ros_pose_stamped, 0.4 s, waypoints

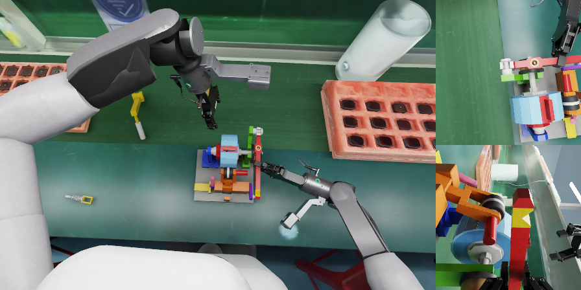R 319 -146 164, 36 93 0, -2 0 100, 14. L 433 -15 278, 0 -24 -97, -100 10 -2, 70. Camera 142 -32 841, 33 1 -94, 4 -100 0
right_pose: {position: {x: 0.3193, y: -0.1464, z: 0.1644}, orientation: {x: 0.122, y: 0.696, z: 0.695, w: 0.135}}
right_gripper: {position: 0.0138}
left_pose: {position: {x: 0.4334, y: -0.0151, z: 0.2776}, orientation: {x: 0.666, y: -0.736, z: 0.088, w: 0.079}}
left_gripper: {position: 0.0704}

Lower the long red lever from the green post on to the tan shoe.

right_pose: {position: {x: 0.3193, y: -0.1466, z: 0.1636}, orientation: {x: 0.123, y: 0.695, z: 0.696, w: 0.136}}
right_gripper: {position: 0.0373}
left_pose: {position: {x: 0.4332, y: -0.0152, z: 0.2775}, orientation: {x: 0.666, y: -0.736, z: 0.088, w: 0.080}}
left_gripper: {position: 0.0702}
